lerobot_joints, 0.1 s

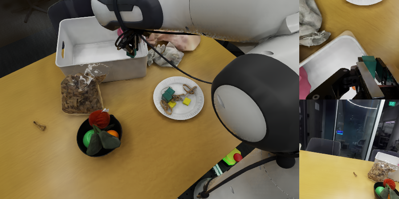R joints -10 5 -1 -111 -1 118 -31, 574 -106 204, 1 -1 -100, -37 93 -1, 22. Camera 127 204 763, 37 -32 -87, -66 -75 0
{"j1.pos": -9.8, "j2.pos": 4.7, "j3.pos": -0.5, "j4.pos": -111.2, "j5.pos": -0.9, "j6.pos": 117.6, "j7.pos": -31.3, "grip.pos": 27}

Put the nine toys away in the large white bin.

{"j1.pos": -8.9, "j2.pos": 12.6, "j3.pos": 0.0, "j4.pos": -99.0, "j5.pos": -1.0, "j6.pos": 112.4, "j7.pos": -29.0, "grip.pos": 0}
